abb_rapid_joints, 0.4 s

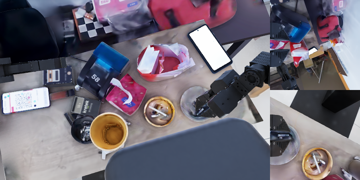R joints 22 -85 18 -142 0 22 55, 192 -204 56, -15 33 -93, 91 41 0, 17. L joints -57 73 -65 -100 107 53 -28, 403 156 201, 6 -87 -48, -39 -46 79, 20. Camera 126 32 862, 22 -7 -97, -28 -96 0
T_ROB_R: MoveAbsJ [21.9,-85.1,17.7,-141.9,0.3,22.3,55.2], vmax, fine, tool0;
T_ROB_R: g_MoveTo 16.7;
T_ROB_L: MoveAbsJ [-56.6,73.2,-65.1,-99.7,107.1,53.2,-27.7], vmax, fine, tool0;
T_ROB_L: g_MoveTo 19.9;

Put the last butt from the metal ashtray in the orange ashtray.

T_ROB_R: MoveAbsJ [20.9,-82.6,18.9,-140.6,3.4,20.7,58.1], vmax, fine, tool0;
T_ROB_R: g_MoveTo 17.0;
T_ROB_L: g_MoveTo 20.2;
